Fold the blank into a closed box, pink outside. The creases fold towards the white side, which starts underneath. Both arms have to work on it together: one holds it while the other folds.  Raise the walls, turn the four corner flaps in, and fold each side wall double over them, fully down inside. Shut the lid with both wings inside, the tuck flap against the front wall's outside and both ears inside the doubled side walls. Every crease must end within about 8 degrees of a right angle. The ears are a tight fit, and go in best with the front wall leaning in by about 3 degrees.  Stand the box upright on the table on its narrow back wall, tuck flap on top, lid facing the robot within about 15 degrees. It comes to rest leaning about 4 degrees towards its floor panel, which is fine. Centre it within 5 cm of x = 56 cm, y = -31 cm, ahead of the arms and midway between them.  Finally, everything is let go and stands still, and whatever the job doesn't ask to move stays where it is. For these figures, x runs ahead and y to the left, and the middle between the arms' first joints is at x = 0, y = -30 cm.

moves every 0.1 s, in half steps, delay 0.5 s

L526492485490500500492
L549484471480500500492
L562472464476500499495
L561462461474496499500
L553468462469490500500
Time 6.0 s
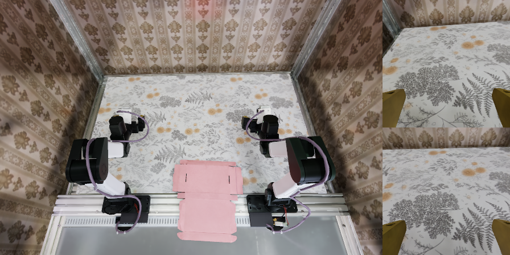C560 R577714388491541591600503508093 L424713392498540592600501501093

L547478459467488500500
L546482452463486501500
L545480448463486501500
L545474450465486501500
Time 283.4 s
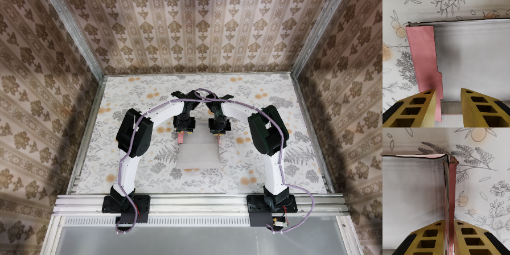C560 R531733373494600503600506501006 L491729372502600500600498502022

L493478503
L491492494
L493496494
L488496498
L482496498
L478498500
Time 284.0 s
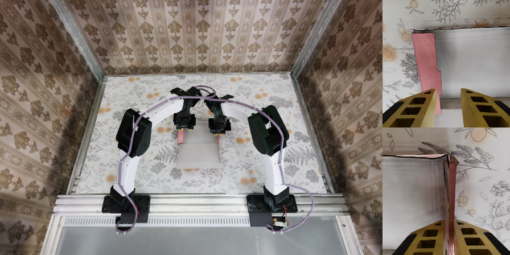C560 R531733373494600503600506501006 L492724374503600501600497503022

L474498497
L475498495502506500500
L476494495504506499500
L484488499507506497500
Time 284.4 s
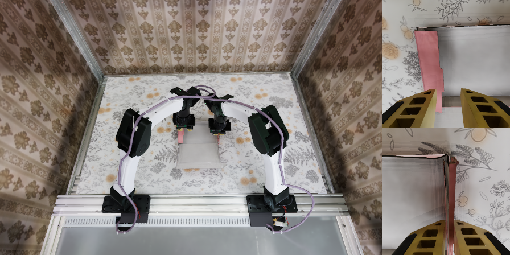C560 R531733373494600503600506501006 L491724374502600500600498503022

L493482503509506496500
L501480506511506494500
L503482507509506496500
L503484507509506496500
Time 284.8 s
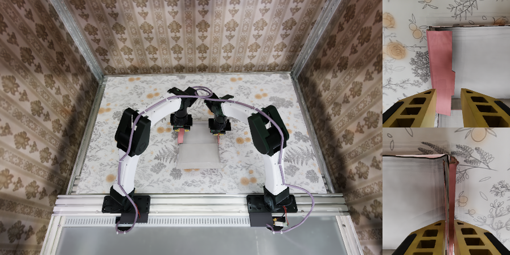C560 R531733373494600503600506501006 L487727373500600497600500504022

L504486509509506496500
L503492507507504497500
L501498504
hold
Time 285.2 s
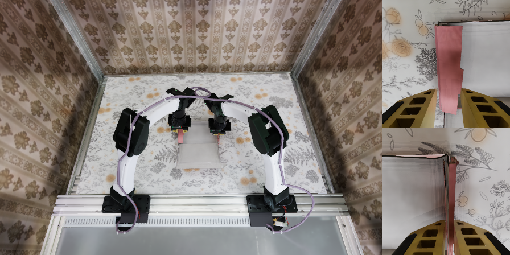C560 R531733373494600503600506501006 L485726372500600498600500503022

hold
hold
hold
L492506500
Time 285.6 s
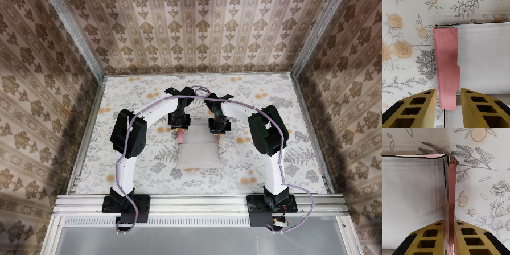C560 R531733373494600503600506501006 L486724373503600501600497501022

L484508501
L484506501
L489500504
L497494505
L501492504
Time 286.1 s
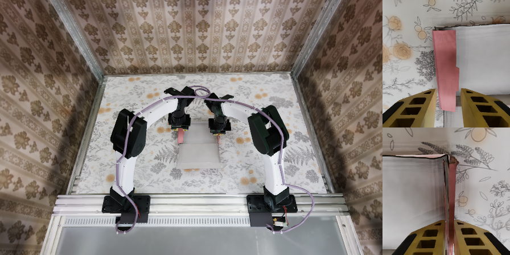C560 R531733373494600503600506501006 L486724373503600501600497501022

L501502504
L499514504
L500524502
L500528502
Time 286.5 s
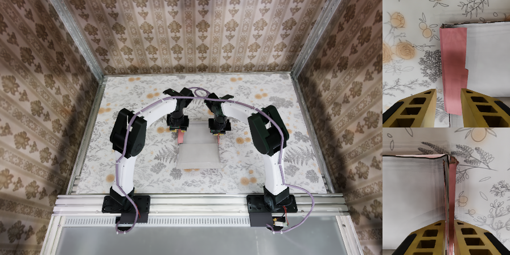C560 R531733373494600503600506501006 L484726373502600500600498501022

L501528506
L501526506
L501528506
L499530504
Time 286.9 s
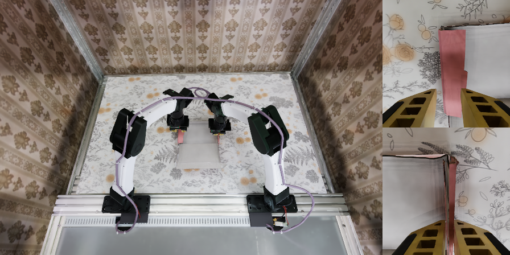C560 R531733373494600503600506501006 L484728373502600500600498501022

L499528504
L497530504
L495532503
L496534501
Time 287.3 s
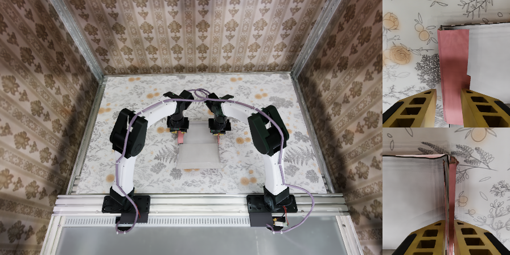C560 R531733373494600503600506501006 L484730373503600501600497501022

L496532499
L496528499
L496526499
L495526497495500503500
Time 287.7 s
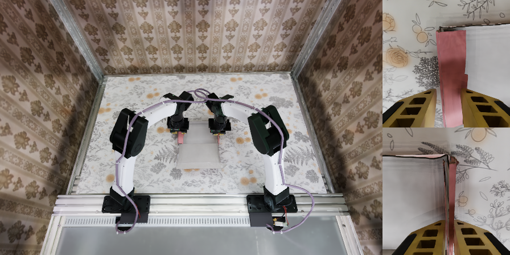C560 R531733373494600503600506501006 L484732373503600502600497501022

L495524497495500503500
L495522497495500503500
L496516497495500503484
L498508498498500502484
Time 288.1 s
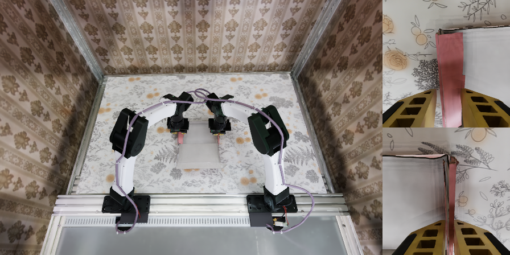C560 R531733373494600503600506501006 L484732374504600503600496501022

L500500500500500500493
L505500497
L505500497
L504500499
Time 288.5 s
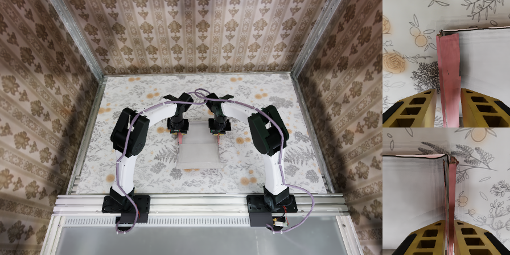C560 R531733373494600503600506501006 L484735374503600501600497501013

hold
hold
hold
hold
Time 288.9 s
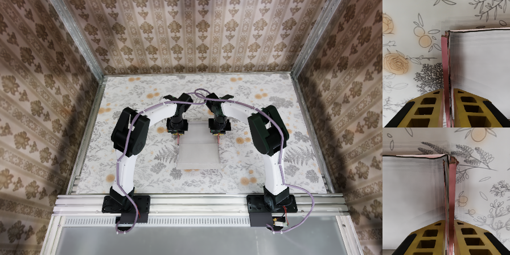C560 R531733373494600503600506501006 L483735374502600501600498501005

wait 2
R500498500500500502500
R500498500499500504500 L500500500499500496500
R500498500501500506500 L500500500499500494500
R502498500500500508500 L500500498500500492500
R502500500501500506500 L502500498500500492500
R502500500501500506500 L502500498499500494500
R502500500501500506500
R502498500501500506500
R502500498501500506519
R502500500501500504519
R502496502501500504512
R494486511507498506500
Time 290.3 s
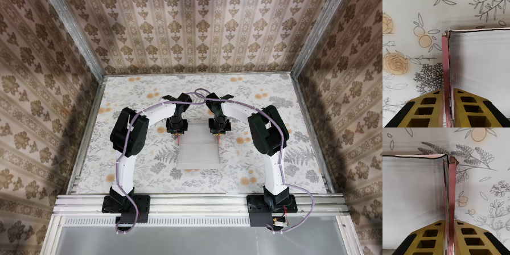C560 R531733373493600503600507501006 L483735374503600501600496502005

R491484513507498506500
R494486509505498503500
R496486507
R497486505
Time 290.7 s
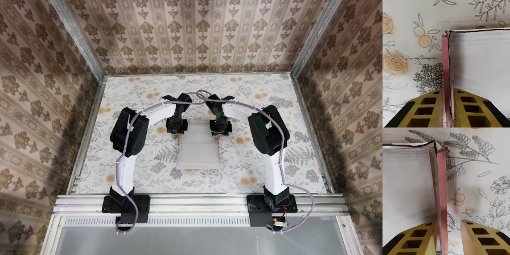C560 R532735371493600500600507500023 L483735374504600501600496502005

R497468505
R496450507
R496434507
R499424506
